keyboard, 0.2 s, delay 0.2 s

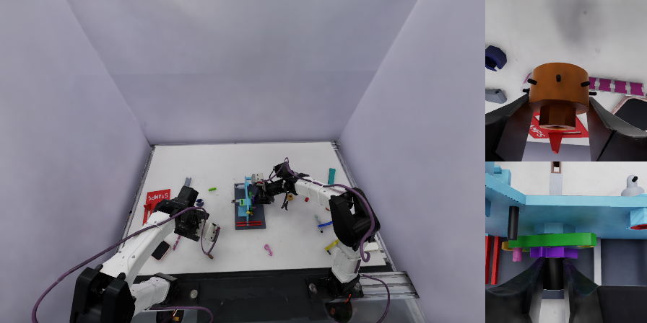R 58 796 400, -85 53 -6, -5 4 100, 20. L -216 779 282, 15 98 14, -32 18 -93, 54. Camera 878, 0 79 62, 100 0 0

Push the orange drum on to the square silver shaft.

R> x13 L> d6 r6 w30 i5 q1 l9 x12
